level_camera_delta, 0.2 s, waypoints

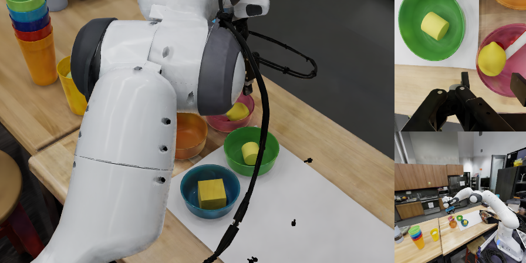R 91 844 963, 18 96 -23, -58 29 76, 55. Camera 965, 0 71 70, 100 0 0

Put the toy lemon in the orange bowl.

R499510499500500500499
